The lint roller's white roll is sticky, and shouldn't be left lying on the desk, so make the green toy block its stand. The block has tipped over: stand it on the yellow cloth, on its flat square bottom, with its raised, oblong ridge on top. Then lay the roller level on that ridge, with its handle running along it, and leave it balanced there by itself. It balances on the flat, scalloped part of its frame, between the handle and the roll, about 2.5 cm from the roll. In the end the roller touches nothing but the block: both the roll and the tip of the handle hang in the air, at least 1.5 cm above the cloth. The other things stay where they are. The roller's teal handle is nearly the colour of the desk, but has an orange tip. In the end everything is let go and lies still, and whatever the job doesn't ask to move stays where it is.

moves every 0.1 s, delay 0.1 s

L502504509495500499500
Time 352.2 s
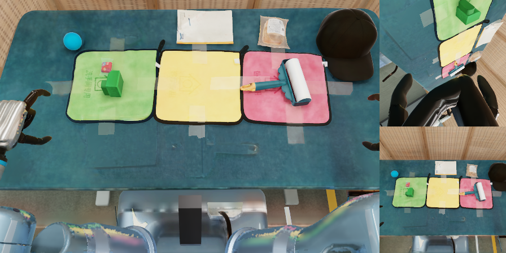C564 R602655325455575549503446584096e616589250 L410657331571562534505448585095e377592259

L503508519490500498500
L504511528490501499500
L505514531491501499500
L507514532492500499500
L503508520495500500500
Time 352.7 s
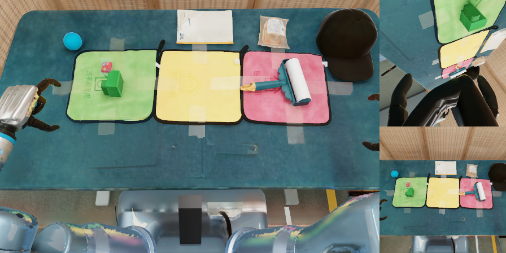C564 R602655325455575549503446584096e616589250 L412663342573565523504462592095e378587268

L503509520495500499500
L503514527493500499500
L507514533493501499500
L505509520496501499500
L504510519496500499500
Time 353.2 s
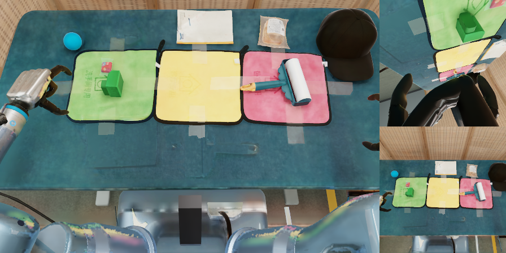C564 R602655325455575549503446584096e616589250 L414668355574566516504471596095e381587278

L505515526493500499500
L508515532492501499500
L505509520496500499500
L505511519496500499500
L505516525493500499500
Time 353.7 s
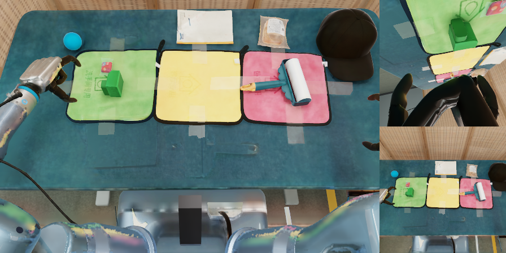C564 R602655325455575549503446584096e616589250 L416675367575566510504481598095e385588286

L506515527493501499500
L505511519495501499500
L504512513495501500500
L504512512495501500500
L504510511495501500500
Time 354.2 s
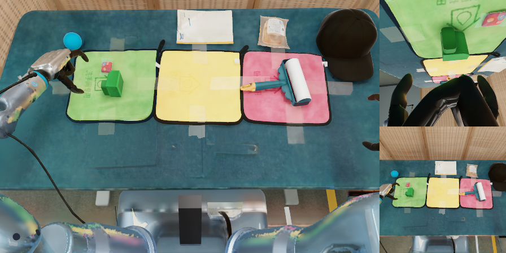C564 R602655325455575549503446584096e616589250 L418681377576565503504491600095e390591294

L503509508496500500500
L502508507497500500500
L502507505497501499500
L502506505498501500500
L502506504498501501500
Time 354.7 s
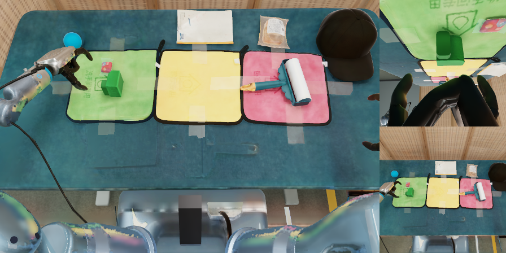C564 R602655325455575549503446584096e616589250 L418685382577564499504497600095e394593297

L503506504497500500500
L501505504
L501503502
hold
hold
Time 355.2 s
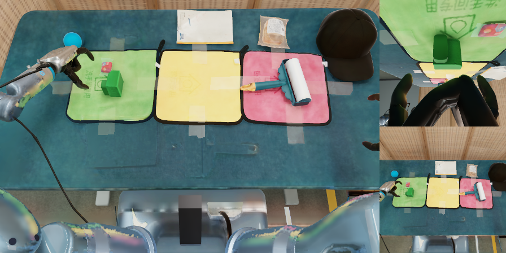C564 R602655325455575549503446584096e616589250 L419686383577564497504500600095e395595299

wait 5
L504507499
L508513497
L511517497499499499500
L509517498
L508515499
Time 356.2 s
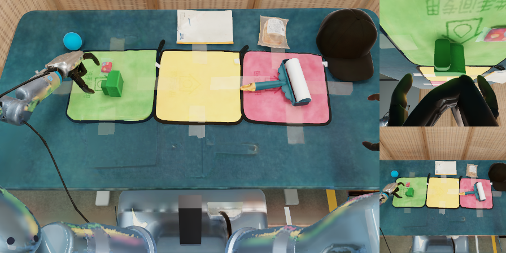C564 R602655325455575549503446584096e616589250 L422692382577564497504501600095e397599300

L504508499
L502505500
L502506501
L504508500
L503507500
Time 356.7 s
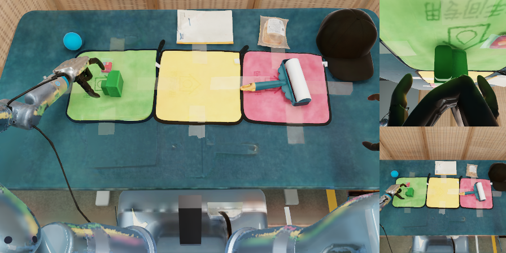C564 R602655325455575549503446584096e616589250 L425697382577564497504501600095e399603300

L503506500
L503506500
L502506500
L501503500
hold
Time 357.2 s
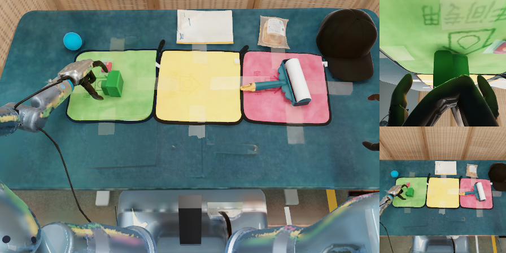C564 R602655325455575549503446584096e616589250 L426700382577564497504501600095e400606300

hold
hold
L499500500501499500460
L500500500501499500460
L501500500500500499460
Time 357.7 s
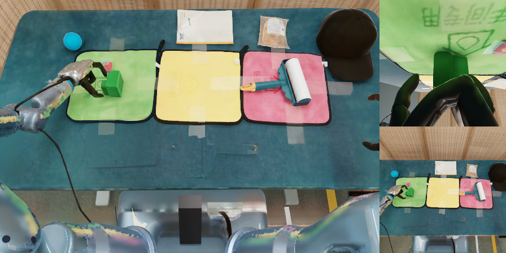C564 R602655325455575549503446584096e616589250 L426700382577564498503500600064e400607300

L500500500500500500460
L499500500500500501466
L500500500500500499481
L500500500500500500481
L499500500500500501481
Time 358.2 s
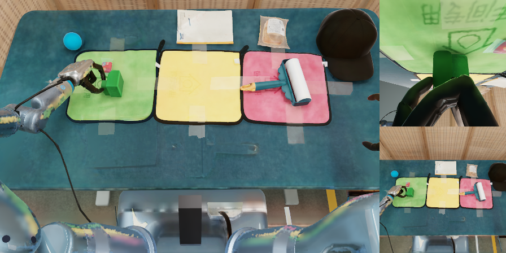C564 R602655325455575549503446584096e616589250 L426700382577564498503500600025e400606300

L502490499502502502490
L504479499505505504490
L509474501509507506490
L512476500511509510490
L518481497511510509490
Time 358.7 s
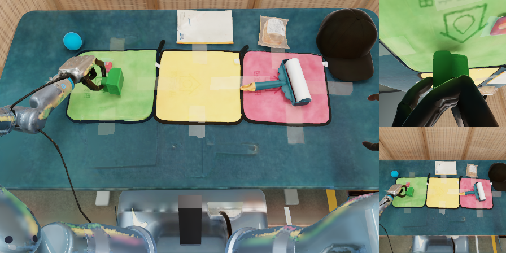C564 R602655325455575549503446584096e616589250 L429693381570572496513492599025e398602300

L519483498512510509490
L521486497512510510490
L523488497512510510490
L525491496511511510490
L527493494511511510490
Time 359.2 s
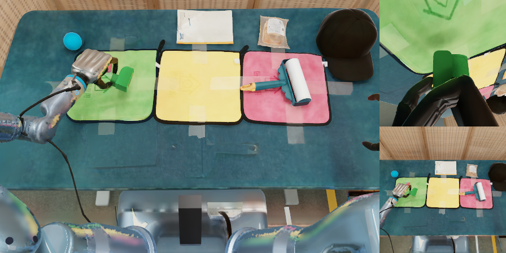C564 R602655325455575549503446584096e616589250 L439686379553585501535477591025e398601300

L528494495512511510490
L528495495511511509490
L528497494511511509490
L528498494512512510490
L529499494511512510490
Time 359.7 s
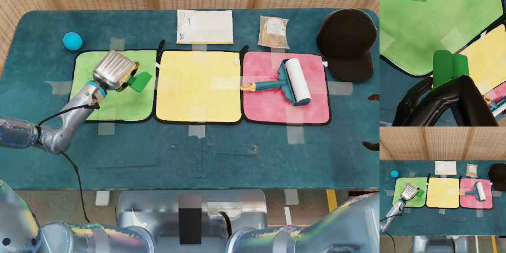C564 R602655325455575549503446584096e616589250 L452684376537592510558469575025e402605302

L528499495511511510490
L528500495512511510490
L528502494512511510490
L528503494511511510490
L528503494511511510490
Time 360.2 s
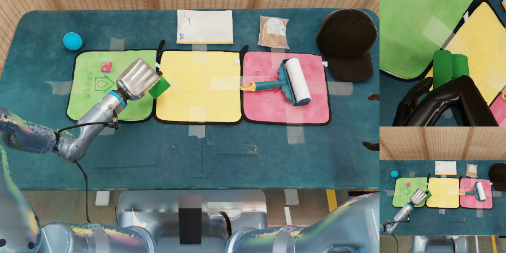C564 R602655325455575549503446584096e616589250 L466685373521595524578469555025e408611304

L527504495512512511490
L526505495512512511490
L525506495511511510490
L526507494511511510490
L524508494512512511490
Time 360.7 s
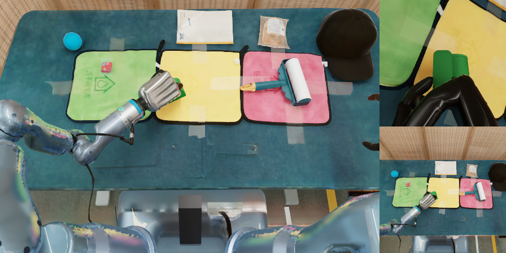C564 R602655325455575549503446584096e616589250 L479688371508591541592478531025e416616306

L523509495511512510490
L514505497507506506490
L511505497506506506490
L511508498507507507490
L512508497508507507490
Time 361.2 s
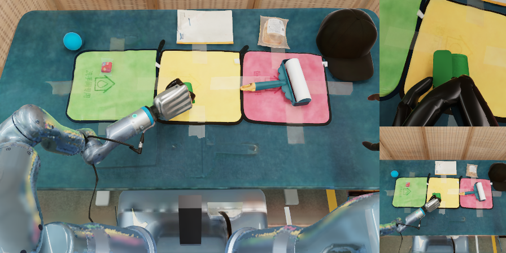C564 R602655325455575549503446584096e616589250 L487692369502584554598489514025e423621306

L510508497506506505490
L506507499504505504490
L504506499504504503490
L504505499504503503490
L505506498503503503490
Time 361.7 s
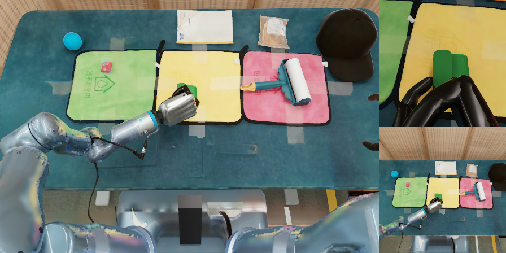C564 R602655325455575549503446584096e616589250 L491696368500579561600497504025e427625305

L504506499503504503490
L503504499503503502490
hold
hold
hold
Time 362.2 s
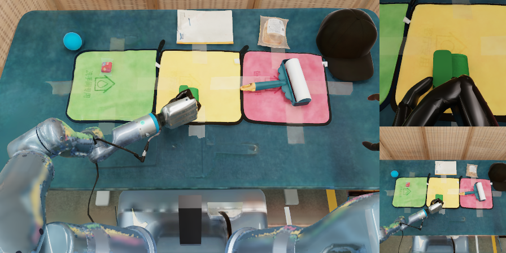C564 R602655325455575549503446584096e616589250 L492698368500577564600500500025e429628303

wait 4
L500503500
L500506500
L501506499
L501504499
L500504500
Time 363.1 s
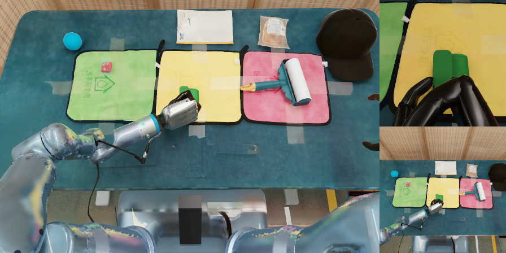C564 R602655325455575549503446584096e616589250 L492700368500576565600500500025e430630302

L500504500
L500505499
L499505499
L499505498
L500500500500500500490
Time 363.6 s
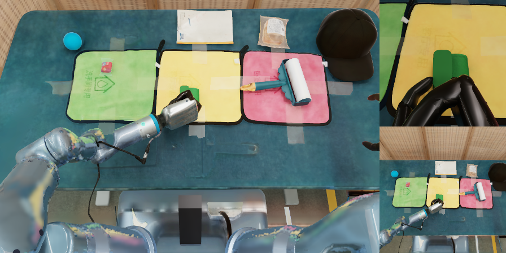C564 R602655325455575549503446584096e616589250 L492700368501575566600499500025e431631300

hold
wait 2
R500500500500500500460 L500501500500500500540
R500500500500500500460 L500501500500500500540
R500500500500500500483 L500501499500500500540
L500500500500500500540
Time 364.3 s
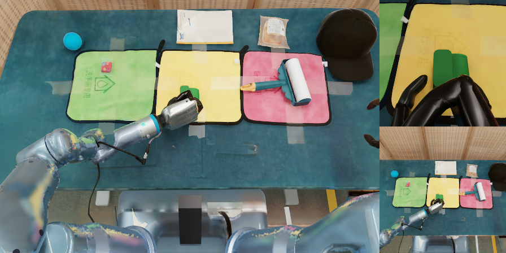C564 R602655325455575549503446584057e616589250 L492700368501575566600499500054e432632300

L500500500500500500531
L500500500500500500514
L500500500500500500505
hold
hold
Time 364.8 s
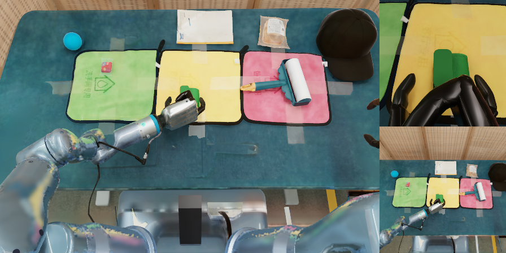C564 R602655325455575549503446584057e616589251 L492700368501575566600499500088e431631300

hold
R497502505497500495500
R494505511494501491500
R488508520493501490500 L499490496
R485512527493501489500 L497481493
R484511526494500491500 L496478495
R484512526495501493500 L490478493
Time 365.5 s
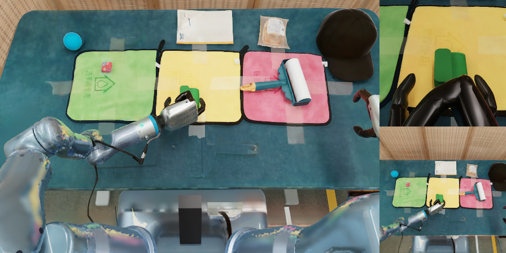C564 R598659334471587541495456590057e616587257 L492696366501575566600499499088e427626304

R484514528495501492500 L486476490
R481514530494500493500 L482473490
R487508519496500497500 L488483494
R487509519497501496500 L485487495498498497500
R486514524495501492500 L478486491497496494500
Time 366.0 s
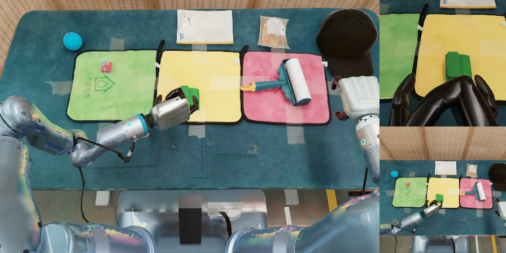C564 R591665346485593534491465593056e614590268 L486685361501576565600498500088e417615307

R478515529495500494500 L472483491497495494500
R486509519497500497500 L482489493498497496500
R486510519497501497500 L481491495498497496500
R487514525496501492500 L476492492496497494500
R479515529495500493500 L470491492496496493500
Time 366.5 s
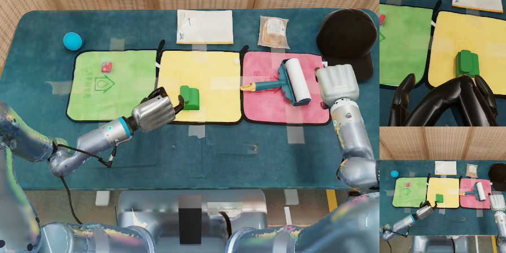C564 R585671358498596527488473596056e609596280 L475679357505579561599489507088e409611305

R486511519496500496500 L480493494498497495500
R486511519497500496500 L480495495498497495500
R487516524496501493500 L476496494496496493500
R479517528495501494500 L470496494496495493500
R485512518496500496500 L480496496498497496500
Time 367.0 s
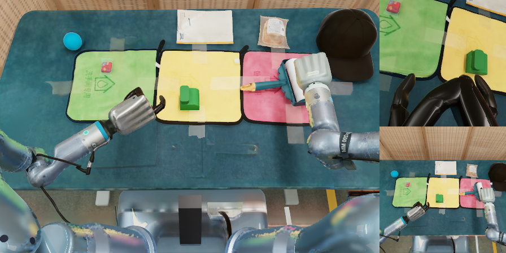C564 R578679371510598519487482597056e599602293 L462677353511583555596478514088e402610300

R486512517496500495500 L480497496498496496500
R487518523495501492500 L475498495497495493500
R479520526495500493500 L470499494497495492500
R484514516496500496500 L481498496498497495500
R488515511497500496500 L484499497498497496500
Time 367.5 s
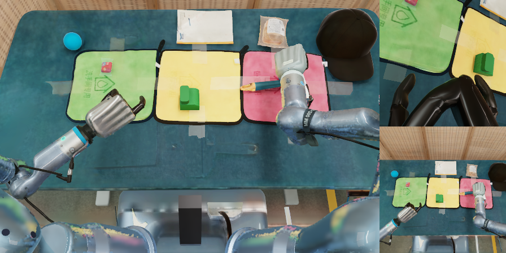C564 R572686382523597511486492599056e586607304 L451676350516584551592469523088e397612294

R492518513497501495500 L483499497497497494500
R489520511496500496500 L482500498497496495500
R490516508496499496500 L486500498498497496500
R492512507497500497500 L488499499499498497500
R494509505 L492499499499498498500
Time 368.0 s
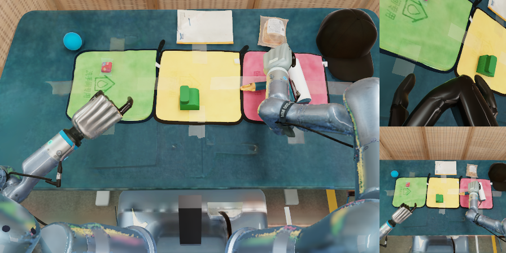C564 R568694388531595506486498599056e576612307 L443676349521585548588462529088e394613290

R496505501 L493500499498498497500
R498501500 L492500499498497496500
L491500500498496496500
L492500499498497495500
L492500499498497495500
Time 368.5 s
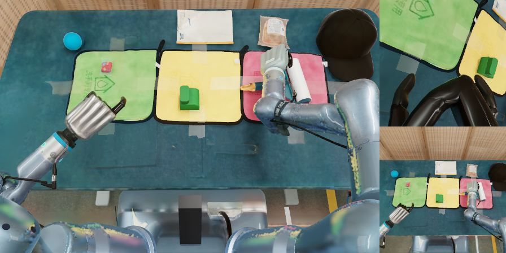C564 R567696388531595505486499599056e573613308 L439677348524586545584458535088e393614288

L493500499498497496500
L496499500
hold
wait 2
R500509499500500498500
R499518498500500497500
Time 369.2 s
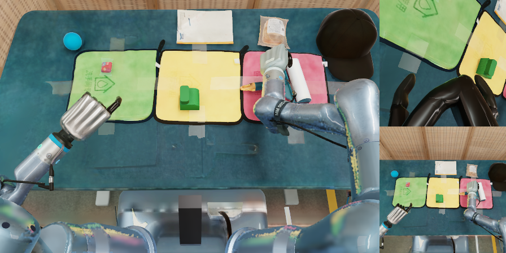C564 R568696388532595505487499599056e572614307 L437677347527586544581455538088e393614287

R496522497
R496519498
R499514498
R499509498
R500507499
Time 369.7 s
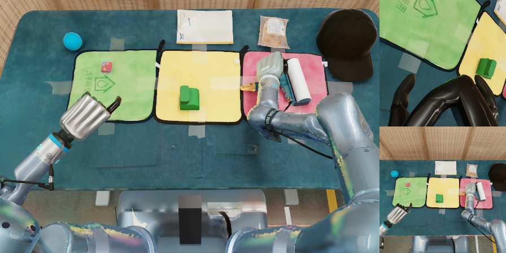C564 R567704388533594505487499599056e567621306 L437676348527586544581455538088e392614287

R501507499
R500509498
R500509498
R500509499
R500508499
